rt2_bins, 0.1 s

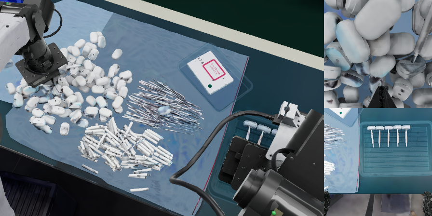R 273 -228 312, 48 -1 -88, -1 -100 1, 94. L 380 286 47, -2 -1 -100, 84 -54 -1, 1. Camera 66 -131 890, 38 15 -91, 37 -93 0

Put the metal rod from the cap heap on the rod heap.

0 128 128 128 128 128 128 0 128 128 128 128 128 128 255
